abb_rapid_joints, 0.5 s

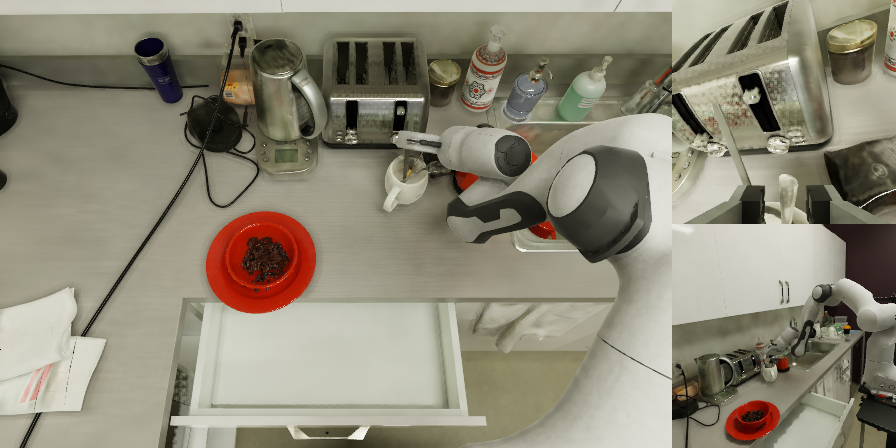R joints -25 57 16 -101 -61 201 91, 694 8 346, 63 31 -71, 8 -94 -34, 23. Camera 90 212 1141, 45 1 -89, 0 -100 -1
MoveAbsJ [-25.5,57.3,15.6,-101.5,-61.0,200.9,91.4], vmax, fine, tool0;
g_MoveTo 23.0;

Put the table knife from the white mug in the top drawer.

MoveAbsJ [-26.1,58.6,16.7,-99.8,-61.6,199.8,91.4], vmax, fine, tool0;
g_MoveTo 0.0;
